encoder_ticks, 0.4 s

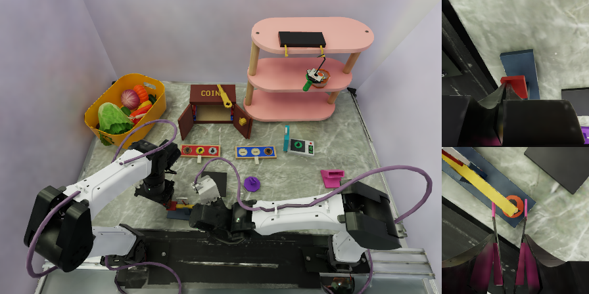R joints 82 100 63 -23 28 40, 102 74 67, 52 38 -76, 58 -81 -1, 36. L joints -27 74 48 -72 -6 -97, 138 219 76, -9 15 -98, 94 -31 -13, 0. Camera -144 44 846, 55 1 -83, 2 -100 1
2987,3184,2763,1785,2370,2503,36,1746,2892,2593,1223,1982,940,0

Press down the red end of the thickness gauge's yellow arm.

2986,3186,2754,1788,2372,2503,35,1747,2904,2558,1277,1978,946,0
